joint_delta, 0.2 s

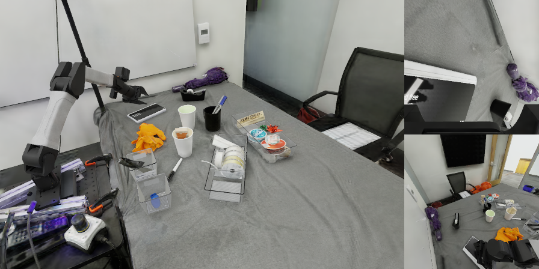R joints 49 143 111 -12 3 -86, 463 451 92, 52 51 -69, 50 47 73, 46. Camera 260 -734 623, 34 75 -56, 90 -44 -6

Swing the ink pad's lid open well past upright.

R499513488503498494499
